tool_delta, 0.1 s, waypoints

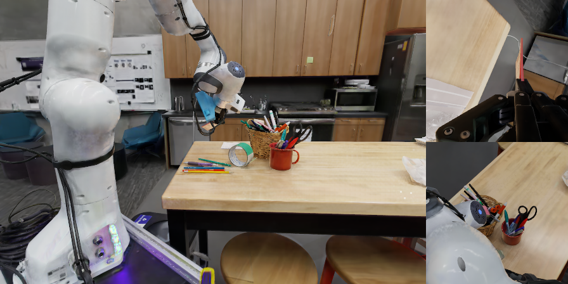R -4 189 1037, -26 66 71, -34 -75 57, 2. Camera 317, -1 27 96, 100 2 0

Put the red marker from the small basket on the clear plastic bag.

R497478517492495512498
